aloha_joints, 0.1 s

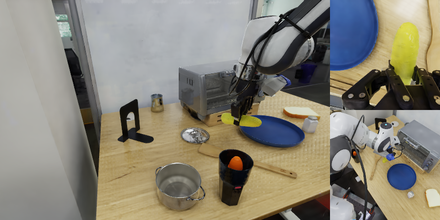R joints 10 9 -15 -133 3 147 -6, 533 -54 97, 6 -2 -100, 4 100 -2, 33. Camera 304 548 417, 66 -63 -42, -70 -72 -3
[0.176, 0.160, -0.270, -2.329, 0.047, 2.574, -0.111, 0.37]

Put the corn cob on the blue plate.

[0.175, 0.133, -0.329, -2.396, 0.023, 2.678, 0.114, 0.00]
